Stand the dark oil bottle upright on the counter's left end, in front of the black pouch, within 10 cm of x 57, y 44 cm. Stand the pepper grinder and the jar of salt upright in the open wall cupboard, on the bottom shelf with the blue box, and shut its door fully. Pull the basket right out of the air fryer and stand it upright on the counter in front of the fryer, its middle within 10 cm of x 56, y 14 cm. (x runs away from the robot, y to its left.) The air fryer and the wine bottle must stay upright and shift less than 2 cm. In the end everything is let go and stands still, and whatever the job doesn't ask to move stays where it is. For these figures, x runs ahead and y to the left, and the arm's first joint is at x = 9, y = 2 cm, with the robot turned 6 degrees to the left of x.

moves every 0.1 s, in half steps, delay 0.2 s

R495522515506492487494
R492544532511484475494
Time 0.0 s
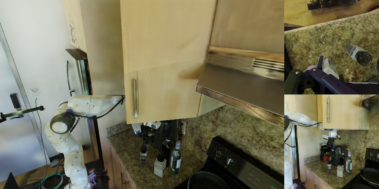C525 R497685446480598502470492595088e392613419

R484562542517478464500
R470568543521476461500
R461566538524474458500
R458562533528474458500
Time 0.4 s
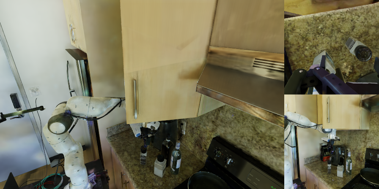C525 R499693451493600506461492592081e387613417

R458558527530474457500
R462554522531474459500
R466548515533474459500
R469542510535474460500
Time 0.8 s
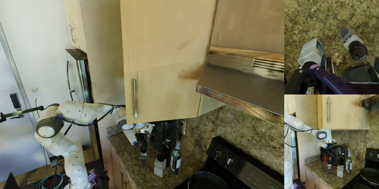C525 R497703456511598518448490585081e377614411

R474532503535474462500
R475524499537474462500
R481516496537474462500
R483510495540472464500
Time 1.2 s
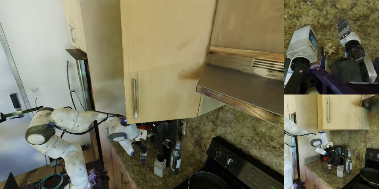C525 R495711456526590535437488576081e370617401

R485506497540472464500
R489504498542472465500
R493504504542474465500
R495504507544474465500
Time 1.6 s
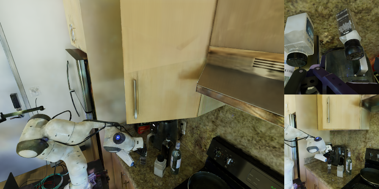C525 R495714453534578553426488566081e369623387

R497506515544474463500
R500506518546476462500
R499508527546478462500
R498508531544480465500
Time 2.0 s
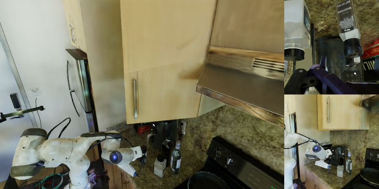C525 R496719451537559572415490552081e374637366

R498500531537486470500
R498496529531490473500
R499492525524494477500
R500496522520494480500e509580455
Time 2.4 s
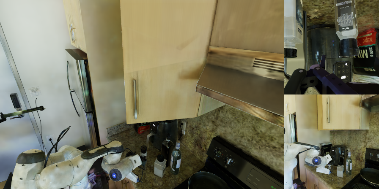C525 R495723454537544582411492545081e377650354

R502498520518496480500e511574461
R504502518517496482500
R504504518517498482500
R507500513514498487500
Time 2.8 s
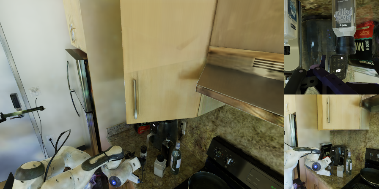C525 R494724456538534586409495542081e378660348

R508494511510500490500
R509490506507502493500
R511492502505502493500
R509494502503502495500
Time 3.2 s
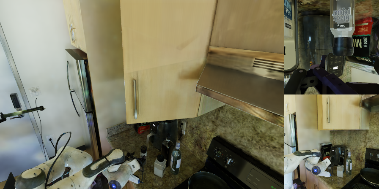C525 R494724458538529588409497540081e379665346

R509496502
R507496503
R506498501
R504498499
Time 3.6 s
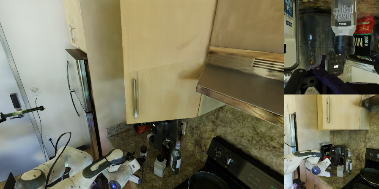C525 R494724458539528588409498541081e380666345

R504498497
hold
hold
hold
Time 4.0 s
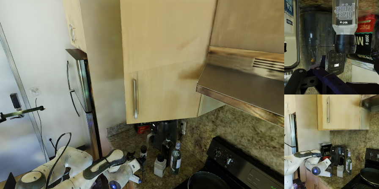C525 R495724458539527588409498541081e380668344

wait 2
R509516525500498500500
R518530549502498498500
R520530551
R527526562
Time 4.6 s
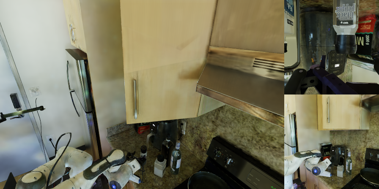C525 R495726459539527588409498541081e384669344

R528518558505498497500
R529514551505500497500
R524506536505500497500
R522502528505502497500
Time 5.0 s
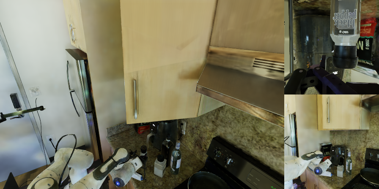C525 R498730469538527589408499539081e396675342

R519500523505502495500
R518500519503502495500
R516500519
R516498517
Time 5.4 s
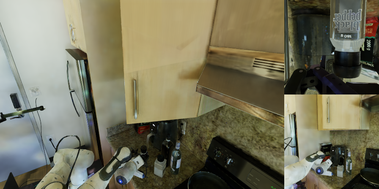C525 R500732473538526589408499539081e403681342

R514498518
R514500518
R513500516
R512498510
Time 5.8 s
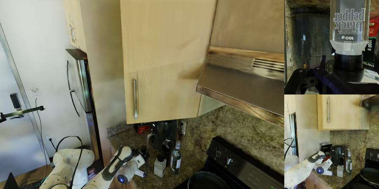C525 R502732476538525589408499539081e407684342

R511496504
R508496500
R507496496
R504496497
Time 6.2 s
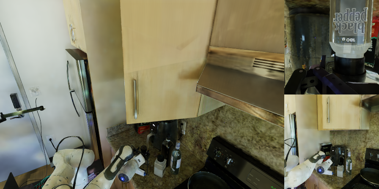C525 R503732478538525589408499539081e410685343

R502496500
hold
hold
hold
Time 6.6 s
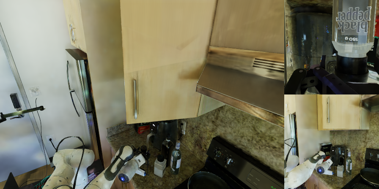C525 R503732478538524589408499540081e410686343

hold
hold
hold
R498500498502500500460
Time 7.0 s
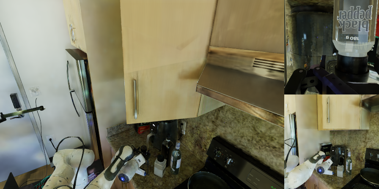C525 R503732478539524589408500540081e410686343

R498500498502500500460
R498500498502500500460
R498498498502500500460
R500498498502500500460
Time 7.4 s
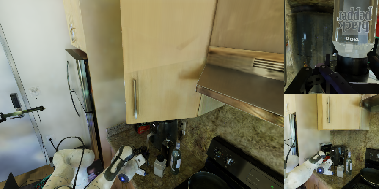C525 R503732478539524589408500540056e410687343

R498498498500500500460
R498498498500500500460
R498498500500500500460
hold
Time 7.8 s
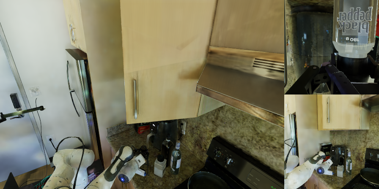C525 R503732478539524589408500540053e409687343

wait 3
R500472500
R500446500
R500400500500502500490
R496368499498504502490
R490354500497506505490
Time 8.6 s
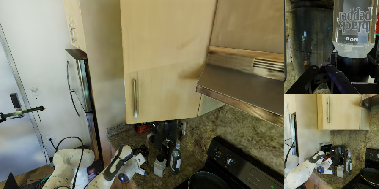C525 R504722478540520589409501541053e407684343

R486358501493508507490
R483366505490508510490
R484370509490510510490
R486372513490512510490
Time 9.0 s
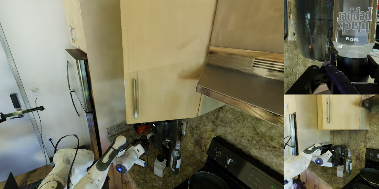C525 R504699477543517588410501544053e401674343

R487372517490512510490
R492374520490514510490
R496374523492516510490
R501378526492516510490
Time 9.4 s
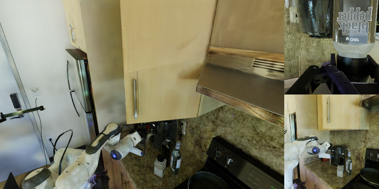C525 R501673478550518585413502550053e391658349

R504384532494514509490
R509390535494514511490
R511394536494512511490
R518394537496512511490
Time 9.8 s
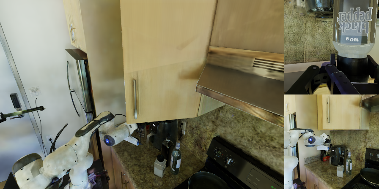C525 R500655479556519581418503556053e382646356

R524394536496512511490
R529394535496512511490
R534392536498510511490
R540388535498510511490
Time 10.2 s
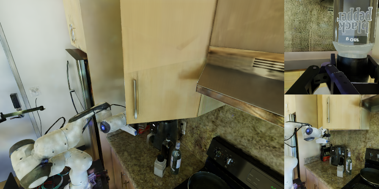C525 R501635480562520576422503563053e372634369

R544386534498510511490
R549378531498510511490
R551372529498510511490
R555370528500510510490
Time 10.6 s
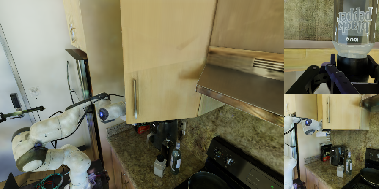C525 R505618480566520572426503567053e366627380

R557368529500510510490
R557370529500510508490
R559370531500510508490
R563370530500510508490
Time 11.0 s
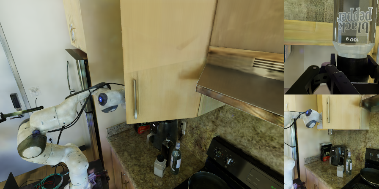C525 R510597478571520567431503572053e365622392

R565370532500512510490
R572372533500512510490
R578374533500512510490
R595382536502514510490
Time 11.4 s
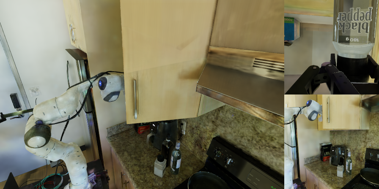C525 R516577476576521562437503577053e370617403

R608388540502514508490
R619414546502514508490
R622436549502512508490
R623452553502510508490
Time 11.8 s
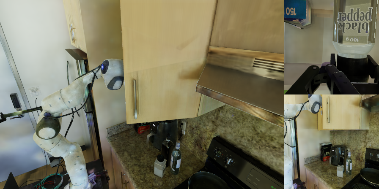C525 R527560474581521554444503583053e381614413

R596470550504506507490
R595484548503504505490
R597496548503506505490
R605502548504506507490
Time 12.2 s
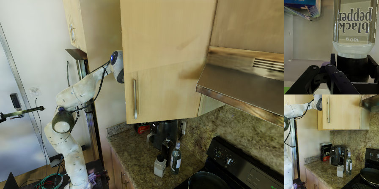C525 R540554476584522549449502586053e396613421

R587504548504504507490
R588520552503504505490
R586534552503504505490
R580540551503502505490
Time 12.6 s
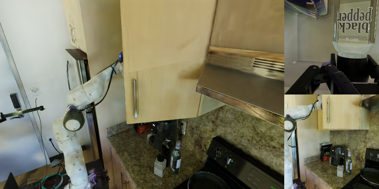C525 R552553476586522545453502588053e407615426

R571544551
R561544549
R548542547505498503490
R538538547507498503490
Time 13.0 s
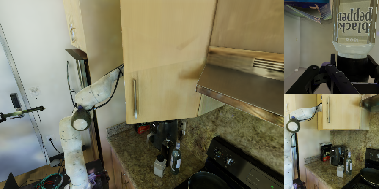C525 R562559478587524542456503590053e414617429

R525534546507496503490
R517534546507496503490
R511536543507496503490
R507538544507494503490
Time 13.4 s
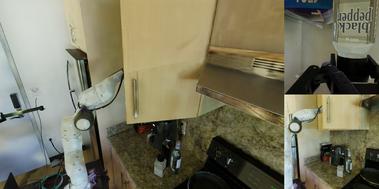C525 R566562478588524541457503590053e416618430

R503540544505494503490
R499542547505494505490
R495538548505492505490
R491532547505492505490
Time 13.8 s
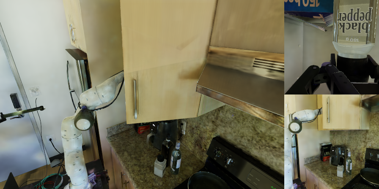C525 R568565478589523540458503591053e416618430

R491526545505492503490
R490522543505492503490
R491522545503492504490
R491522545503492505490
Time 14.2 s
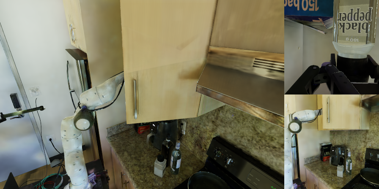C525 R568566478589522540459502591053e415618430

R494518540503492504490
R495512525505494503490
R498506511
hold
